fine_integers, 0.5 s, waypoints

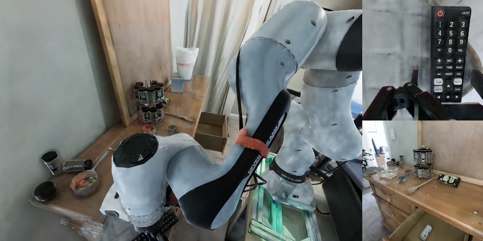R 366 475 312, -1 -2 -100, -93 37 0, 72. Camera 238 599 817, 37 -75 -55, -88 -47 6
36647,47495,31180,17532,-25777,205,7231

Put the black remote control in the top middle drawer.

36576,47528,31061,17728,-25892,100,7152
